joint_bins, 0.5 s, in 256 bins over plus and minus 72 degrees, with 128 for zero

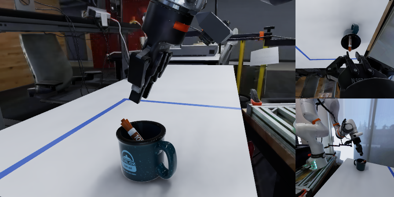R joints -35 -15 47 -166 -29 176 61, 422 73 171, 38 -14 -91, 34 94 -1, 34. Camera 367 440 273, 10 -95 -29, -99 -10 -4

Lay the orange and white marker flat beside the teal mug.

44 120 212 132 122 148 142 99
